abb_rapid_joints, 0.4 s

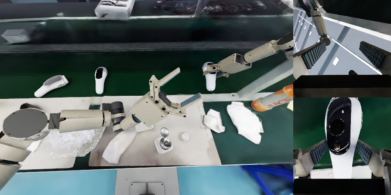R joints 57 90 70 58 48 38 -26, 766 -373 66, 36 12 -93, -18 -96 -20, 62. L joints -28 105 40 -58 80 83 47, 516 -102 338, 19 -67 72, 50 70 52, 75. Base. Head 0 63. Camera 382 0 527, 46 0 -89, -1 -100 0
T_ROB_R: MoveAbsJ [57.2,89.6,69.7,57.9,48.1,37.9,-26.2], vmax, fine, tool0;
T_ROB_R: g_MoveTo 62.0;
T_ROB_L: MoveAbsJ [-28.2,104.8,40.2,-58.1,80.0,83.4,47.4], vmax, fine, tool0;
T_ROB_L: g_MoveTo 75.2;
Set_base [0.0,0.0,0.0];
Set_head [0.0,62.8];

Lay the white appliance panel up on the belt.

T_ROB_R: MoveAbsJ [49.3,94.5,65.5,48.0,51.1,36.5,-34.8], vmax, fine, tool0;
T_ROB_R: g_MoveTo 22.5;
T_ROB_L: g_MoveTo 75.6;
Set_base [0.0,0.0,0.3];
Set_head [0.0,63.0];
